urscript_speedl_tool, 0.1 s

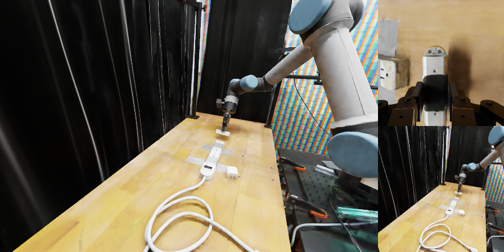R 214 366 815, -26 82 -51, 26 57 78, 22. Camera 423, 2 40 92, 100 -4 0

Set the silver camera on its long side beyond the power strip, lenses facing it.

speedl(in_tool([0.035, 0.004, 0.009, 0.48, -0.19, -0.02]), a=5)
rq_move(255)
